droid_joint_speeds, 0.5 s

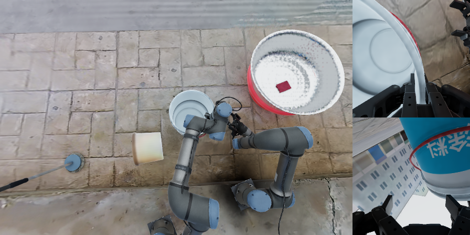R joints -108 -141 -126 -70 -135 41, 550 -427 220, 83 48 27, -55 72 42, 88. L joints -127 -134 -55 -81 92 12, 545 -263 353, 2 2 -100, -77 -64 -3, 14. Camera 399 51 1555, 21 -8 -97, -37 -93 0

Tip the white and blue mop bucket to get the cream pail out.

[0.00, 0.00, 0.00, 0.00, 0.00, 0.00, 0.00, 0.00, 0.00, 0.00, 0.00, 0.02, -0.01, 0.40]
